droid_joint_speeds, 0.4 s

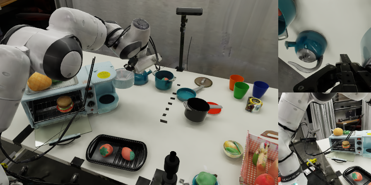R joints -26 40 7 -82 21 138 -83, 767 -229 172, 39 19 -90, -71 68 -17, 1. Camera -211 -453 783, 78 16 -60, 20 -98 0

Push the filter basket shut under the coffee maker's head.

[-0.46, -0.12, 0.27, -0.23, 0.37, -0.37, -0.78, 1.00]
